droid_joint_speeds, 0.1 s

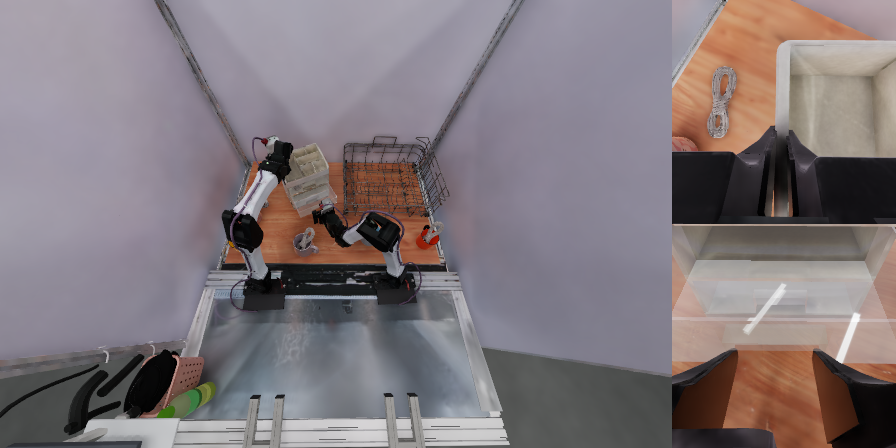R joints 52 118 49 64 26 2, 373 50 86, 90 43 -10, 43 -90 0, 63. L joints -18 109 107 -37 -35 -25, 504 232 256, 77 35 -53, 41 -91 0, 8. Camera -164 3 936, 47 -4 -88, -4 -100 2

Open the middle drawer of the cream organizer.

[0.01, -0.02, -0.04, 0.02, 0.01, 0.00, 0.10, 0.00, 0.00, 0.00, 0.00, 0.00, 0.00, 1.00]
